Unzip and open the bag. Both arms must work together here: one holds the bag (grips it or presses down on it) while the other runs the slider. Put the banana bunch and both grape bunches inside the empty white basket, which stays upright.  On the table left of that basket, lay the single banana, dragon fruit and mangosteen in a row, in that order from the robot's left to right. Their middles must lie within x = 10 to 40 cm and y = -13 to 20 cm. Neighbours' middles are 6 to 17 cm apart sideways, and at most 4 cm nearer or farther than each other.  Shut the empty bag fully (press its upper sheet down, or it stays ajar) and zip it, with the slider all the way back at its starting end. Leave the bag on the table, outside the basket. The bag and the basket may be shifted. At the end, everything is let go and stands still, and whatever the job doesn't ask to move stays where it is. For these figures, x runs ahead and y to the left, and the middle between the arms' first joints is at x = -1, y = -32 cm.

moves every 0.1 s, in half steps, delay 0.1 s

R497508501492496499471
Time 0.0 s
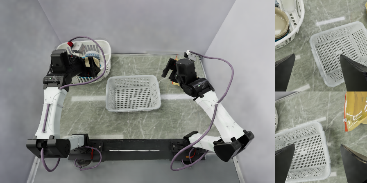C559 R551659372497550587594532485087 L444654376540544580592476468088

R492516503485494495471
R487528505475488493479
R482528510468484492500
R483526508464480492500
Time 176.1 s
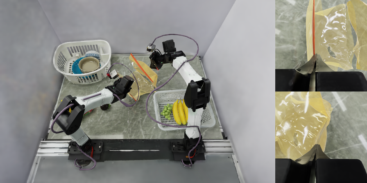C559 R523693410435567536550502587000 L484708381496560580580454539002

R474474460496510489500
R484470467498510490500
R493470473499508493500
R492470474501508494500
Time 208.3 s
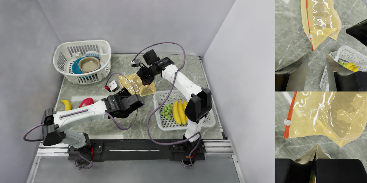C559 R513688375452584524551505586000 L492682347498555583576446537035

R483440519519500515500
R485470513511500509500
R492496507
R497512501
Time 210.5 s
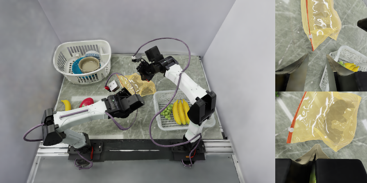C559 R511680378446578532551500586000 L492682347498555583576446537035

done
